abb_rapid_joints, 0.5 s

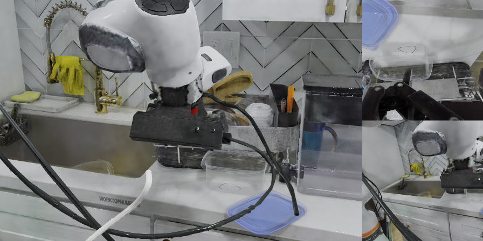R joints -21 -12 -12 -134 40 125 -98, 485 -180 153, 41 38 -83, -67 74 2, 87. Camera 76 -760 442, 53 79 -32, 83 -56 0
MoveAbsJ [-20.9,-12.3,-11.7,-134.0,40.1,125.1,-97.6], vmax, fine, tool0;
g_MoveTo 87.2;

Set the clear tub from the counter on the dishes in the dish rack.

MoveAbsJ [-21.4,-11.5,-11.8,-133.0,41.2,124.7,-98.8], vmax, fine, tool0;
